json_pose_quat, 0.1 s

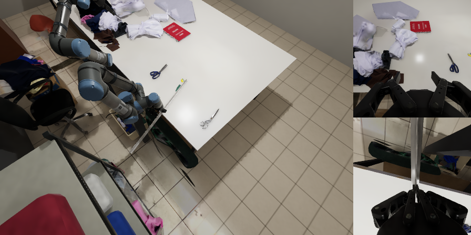R 196 -498 30, 19 5 -98, -28 96 0, 3. L 374 365 436, 48 0 -88, 1 -100 0, 88. Camera -187 -1091 1300, 31 32 -89, 74 -67 2
{"right": {"position": [0.196, -0.498, 0.030], "rotation": [0.101, -0.143, 0.984, 0.013], "gripper": 0.003}, "left": {"position": [0.374, 0.365, 0.436], "rotation": [0.000, 0.969, 0.003, 0.248], "gripper": 0.088}}

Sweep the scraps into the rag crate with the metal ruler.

{"right": {"position": [0.180, -0.484, 0.030], "rotation": [0.092, -0.182, 0.979, 0.018], "gripper": 0.000}}
